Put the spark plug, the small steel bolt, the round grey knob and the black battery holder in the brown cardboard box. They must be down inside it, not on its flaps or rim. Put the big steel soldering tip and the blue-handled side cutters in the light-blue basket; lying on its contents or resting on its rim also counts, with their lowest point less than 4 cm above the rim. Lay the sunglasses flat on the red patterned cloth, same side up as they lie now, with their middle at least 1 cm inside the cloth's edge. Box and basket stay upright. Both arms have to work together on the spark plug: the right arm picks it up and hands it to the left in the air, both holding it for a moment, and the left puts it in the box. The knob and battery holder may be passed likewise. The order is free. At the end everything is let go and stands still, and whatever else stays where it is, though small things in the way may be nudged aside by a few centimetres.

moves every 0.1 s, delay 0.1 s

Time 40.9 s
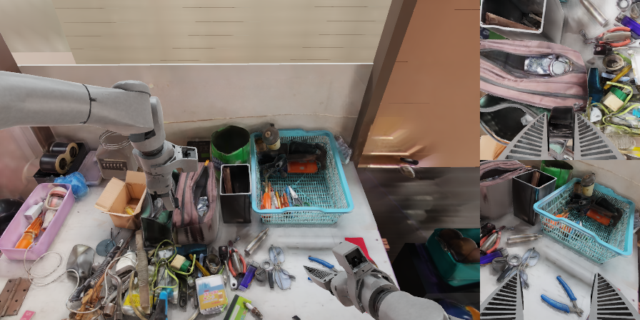C543 R553683355482568571585475546097e600656233 L450675391500598518520517403036e422542313

R497502513493496498500e543475555 L488499510501503500490e490504500
R499500514494497498500e535475549 L489500509e490504500
R498499515495499498493 L490501508501502499490
R494502513494499500493 L489501508
R495499516494500500500e530455537 L488500508501502500490
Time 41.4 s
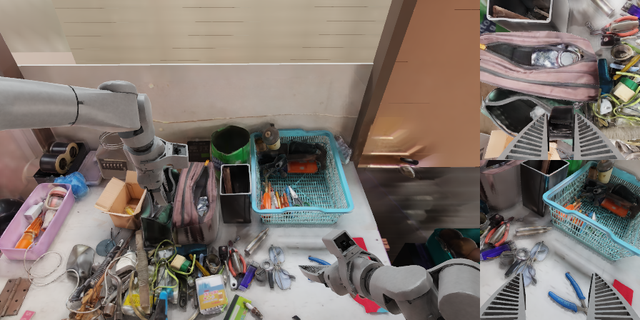C543 R549687358480578560582480554090e615643255 L444675395501598519516519403036e419543312

R494500515494501499500e531444535 L488500510501503500490
R497501513494500498500 L489500509
R498498515496502499493 L489500509501502500490
R495497515496503500493 L487500509
R496495518496504499500 L487501508501502500490
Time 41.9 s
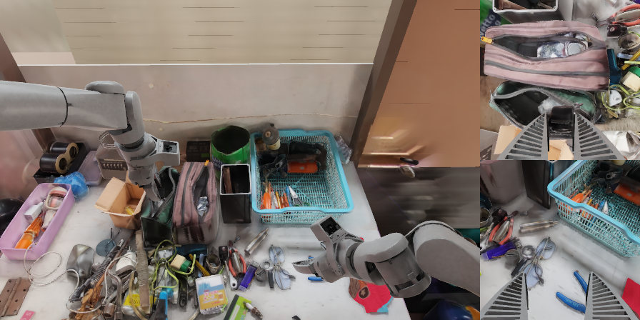C543 R544692358481586547582488555083e623626272 L438675400501598521512521403036e417545312

R497487526498504499500e487516541 L487501509501503500490
R490484527499503500500e483524540 L489501508
R485488522498503501494 L489500508500502500490
R488492517497504501494 L487501508501503500490
R490489521498505501500 L487501508
